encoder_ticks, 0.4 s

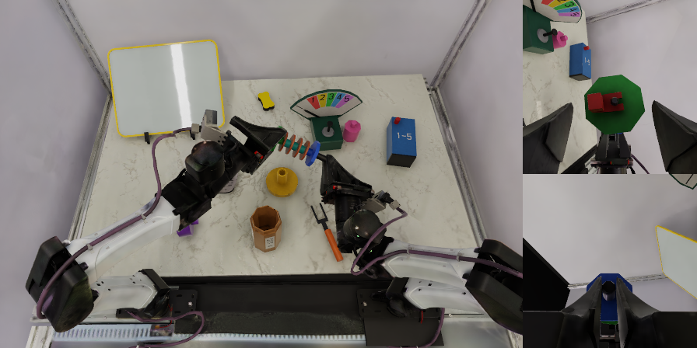R joints 54 65 14 60 57 101, 271 -129 248, 100 -3 9, 9 33 -94, 13. L joints -43 70 48 16 -8 -72, 301 8 296, 81 -57 -12, -9 -33 94, 83. Camera -165 11 963, 50 3 -87, 0 -100 -3
2668,2782,2203,2731,2695,3199,13,1553,2841,2591,2226,1954,1233,83

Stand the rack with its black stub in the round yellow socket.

2668,2782,2203,2731,2695,3199,0,1571,2882,2621,2246,1971,1233,82
